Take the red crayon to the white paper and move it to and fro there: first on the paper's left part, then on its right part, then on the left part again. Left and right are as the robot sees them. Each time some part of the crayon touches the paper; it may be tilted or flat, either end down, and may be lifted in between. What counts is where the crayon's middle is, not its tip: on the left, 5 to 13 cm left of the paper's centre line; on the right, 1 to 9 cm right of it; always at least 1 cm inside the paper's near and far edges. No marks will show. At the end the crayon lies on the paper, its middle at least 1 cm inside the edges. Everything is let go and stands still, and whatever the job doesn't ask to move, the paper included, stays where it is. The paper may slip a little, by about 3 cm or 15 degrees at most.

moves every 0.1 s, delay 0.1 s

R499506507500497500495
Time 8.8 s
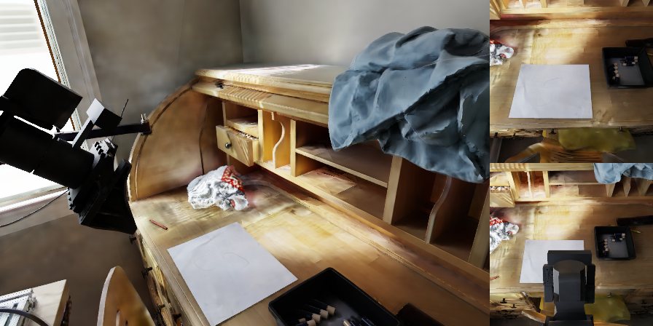C523 R449565352562568539553501415074

R498512515500494499495
R493528530500484499494
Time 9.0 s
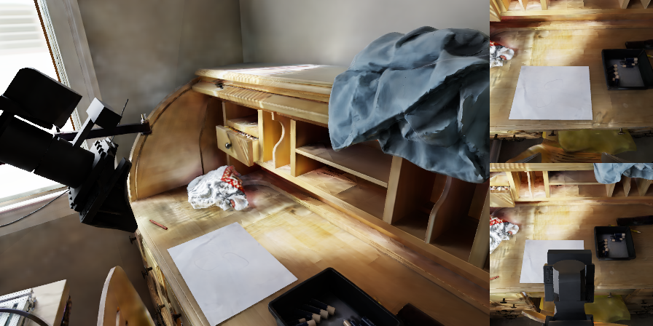C523 R450564353563566541554501416069

R487547541499476501500
R481562545497468504493
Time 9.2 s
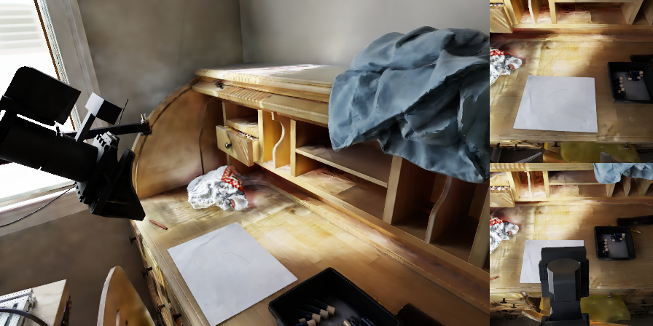C523 R451564359564561547559500419065

R480566547496463505500
R478563545496460504493
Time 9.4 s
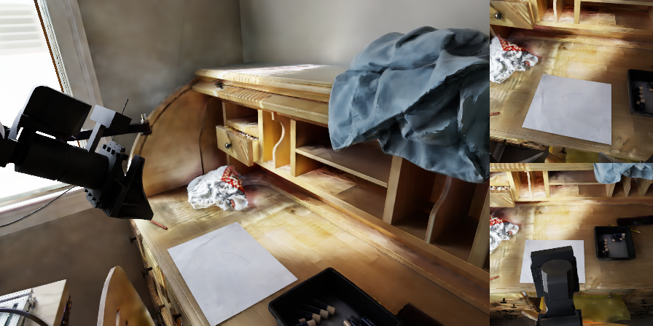C523 R451570366557559557570500429060

R477559544497458503500
R476555543498457503492
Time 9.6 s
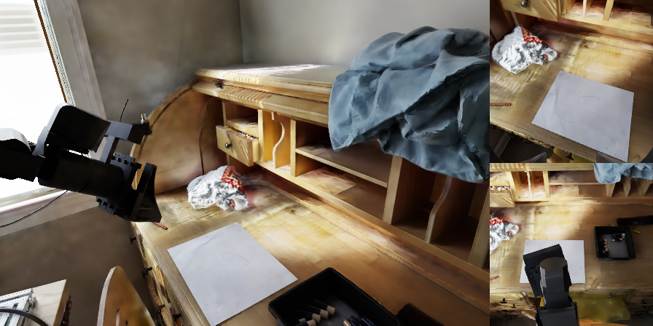C523 R450577374546559566582500443056

R475554542499456503500
R474551542500456502493
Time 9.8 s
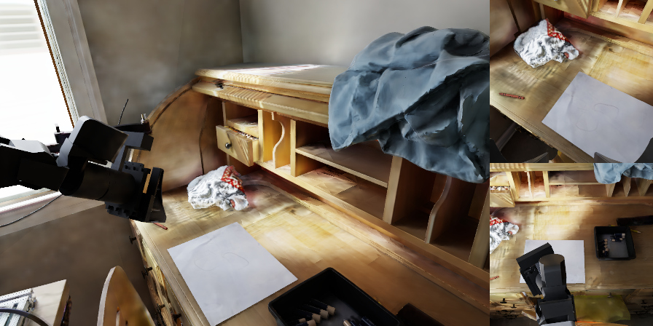C523 R449584381532559574592500460051

R477543543502456501500
R480533547505456499493
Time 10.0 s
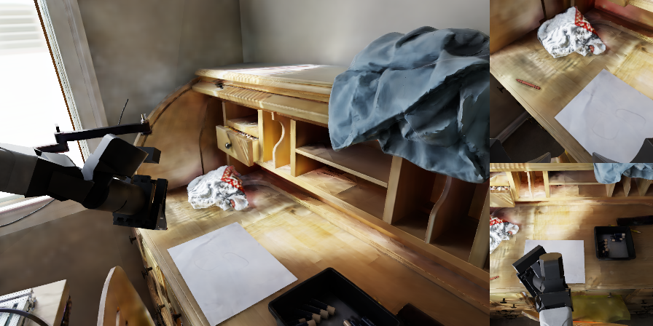C523 R445592387515561578598502479046

R482529548507456499500
R480531548507456500493
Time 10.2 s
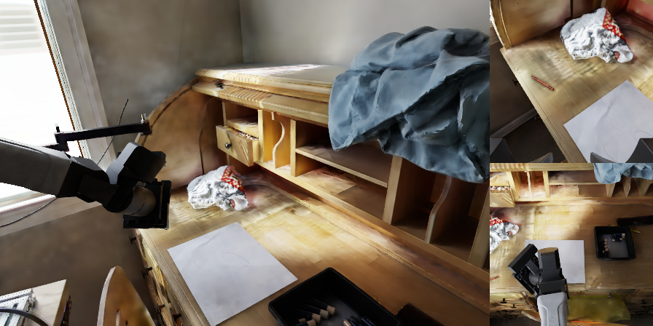C523 R444597395499559580600502500042

R479534549507456501500
R480534552508457501500
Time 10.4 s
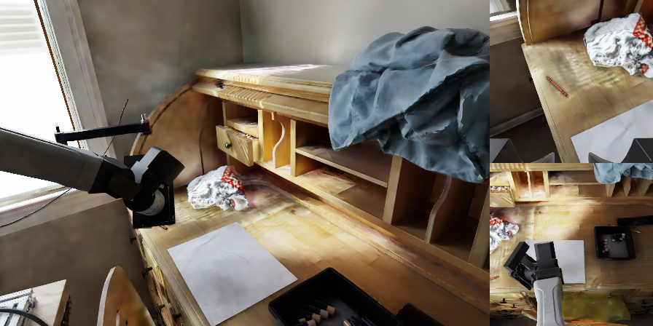C523 R442601402481558579598504520037

R481533555510458500500
R484529554511464499500
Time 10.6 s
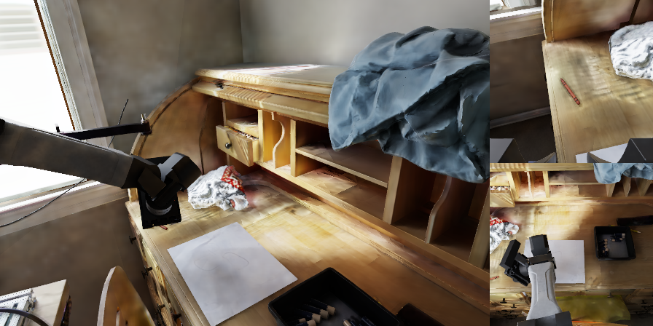C523 R440606410463557573591508540037

R486526552511469498500
R488521541509477498500
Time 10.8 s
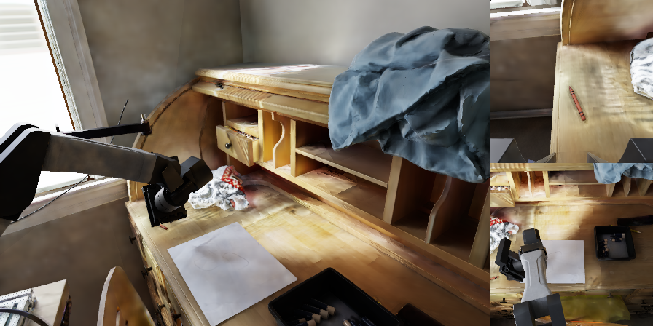C523 R437610419449554567582507556037

R491519532508483498500
R492516517505490500500
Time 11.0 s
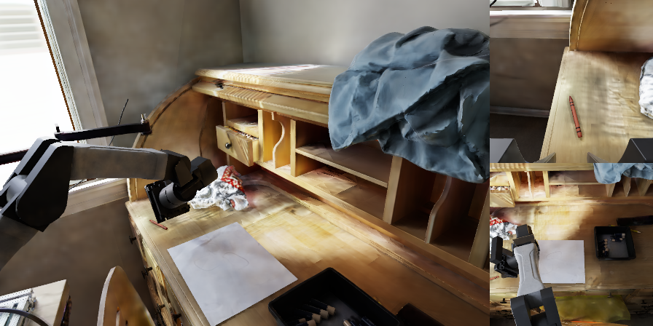C523 R436611426443552563576504565037

R494515507503494501500
R493516500500497503500
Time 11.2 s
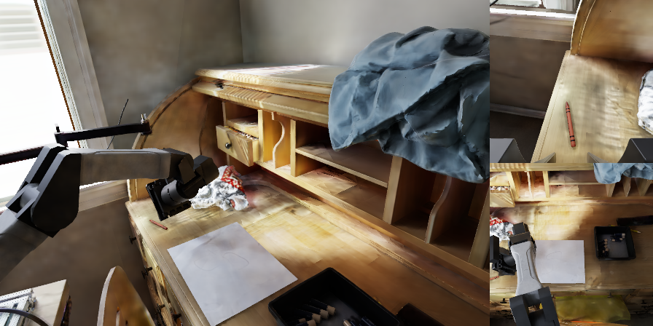C523 R436611429441551563573500568037

R493517499499498503500
R492518498498498504500
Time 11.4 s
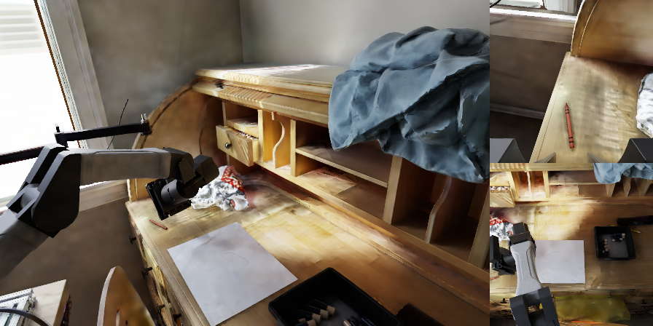C523 R436611429441551563572498569037

R492518498498498504500
R493517498498498503500
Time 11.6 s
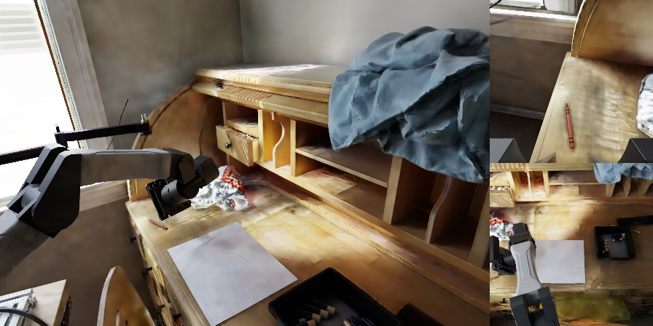C523 R436612429440550563572499570037

R494511498498499502500
R496504499
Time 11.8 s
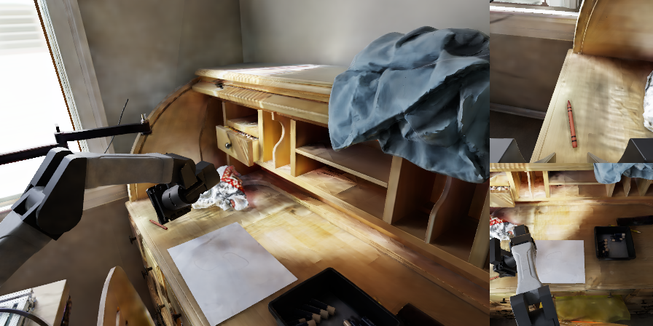C523 R435615429439550562571500570037

R497500499
R498500499
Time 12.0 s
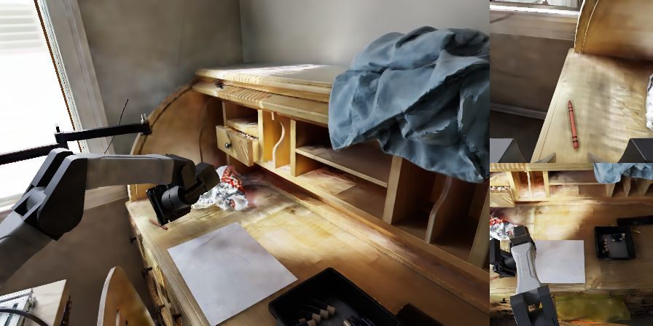C523 R435615429439550561571501570037

hold
hold
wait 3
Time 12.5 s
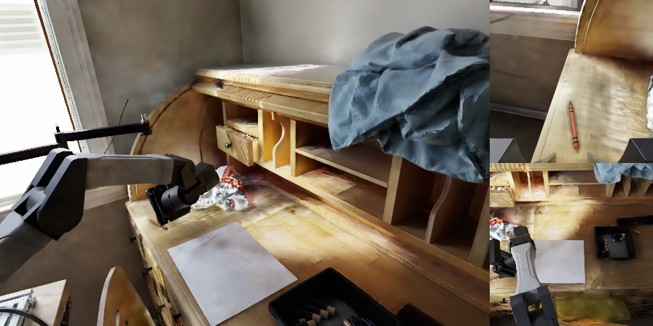C523 R435615429439550561571501570037

hold
hold
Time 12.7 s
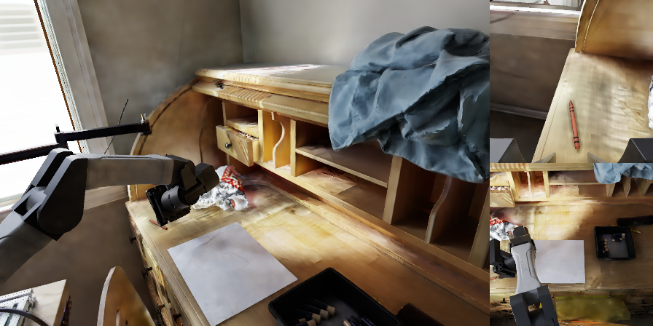C523 R434615429438550561571501570037

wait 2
R499499503
R498499506501500499500
R495498512502501498500
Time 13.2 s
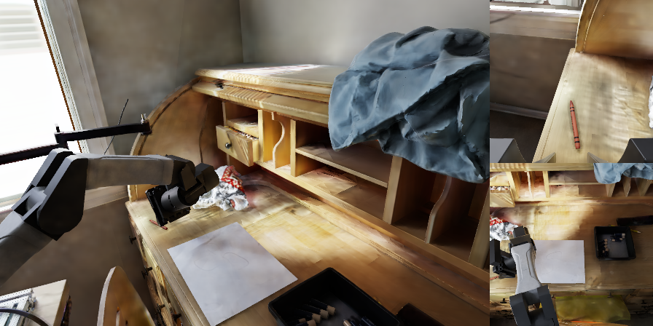C523 R434616429438550561571501571037

R493498518504501497500
R490495520503502498500
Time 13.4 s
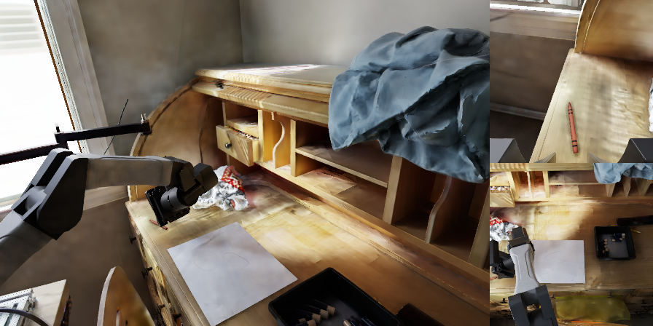C523 R433617431439549562571499571037

R491489522504503497500
R494487520503505497500
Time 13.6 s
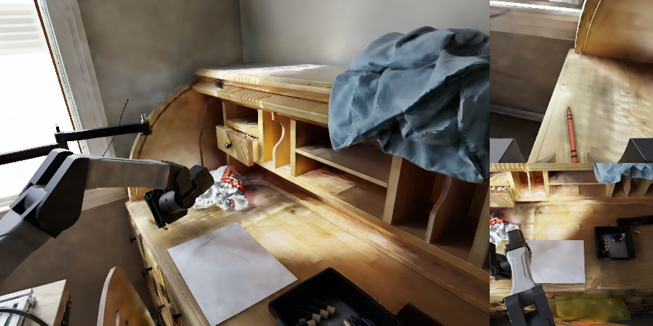C523 R431620435439549562570497571037

R496488516502505498500
R500492509500505499500
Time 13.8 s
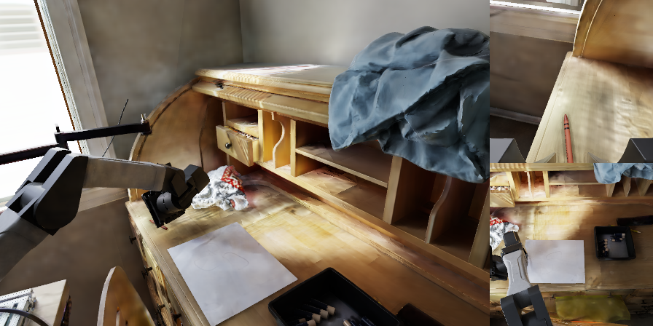C523 R429621438439548564571496570037

R503497504499504499500
R504502501498504499500
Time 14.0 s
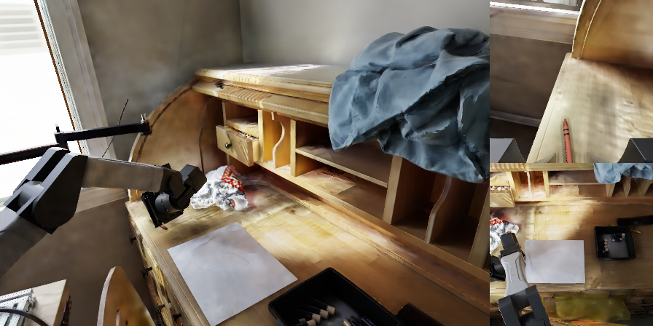C523 R427622439440548564572497570037

R505506500498503499500
R504510499497502500500
